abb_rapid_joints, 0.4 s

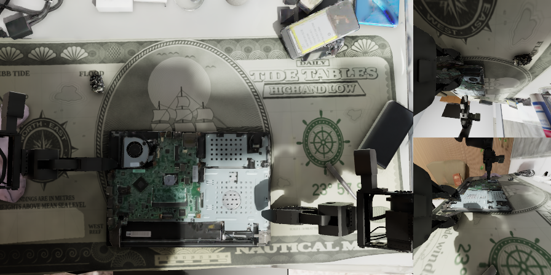R joints -50 -74 101 -109 -113 25 14, 204 -143 25, 0 78 -62, 0 -62 -78, 33. L joints -12 51 -23 -84 90 73 -14, 306 197 23, 0 -77 -63, 0 -63 77, 32. Camera 302 1 848, 7 -1 -100, 0 -100 1
T_ROB_R: MoveAbsJ [-49.6,-74.3,100.9,-109.3,-113.1,25.3,13.6], vmax, fine, tool0;
T_ROB_R: g_MoveTo 32.8;
T_ROB_L: MoveAbsJ [-12.4,51.4,-22.7,-83.5,89.9,73.4,-14.3], vmax, fine, tool0;
T_ROB_L: g_MoveTo 32.0;

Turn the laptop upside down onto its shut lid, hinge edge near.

T_ROB_R: MoveAbsJ [-50.8,-75.9,100.4,-112.0,-114.6,26.3,8.1], vmax, fine, tool0;
T_ROB_R: g_MoveTo 39.8;
T_ROB_L: MoveAbsJ [-13.4,54.1,-25.5,-85.2,95.8,71.9,-8.3], vmax, fine, tool0;
T_ROB_L: g_MoveTo 39.7;
